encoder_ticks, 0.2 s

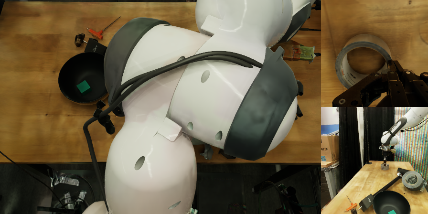R joints -6 19 -24 -116 14 133 -40, 531 -280 61, 3 1 -100, -2 100 1, 0. Camera 3 -22 817, 41 3 -91, 7 -100 0
1981,2262,1779,726,2208,3563,1595,0

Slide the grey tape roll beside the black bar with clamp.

1988,2307,1778,771,2191,3533,1613,40
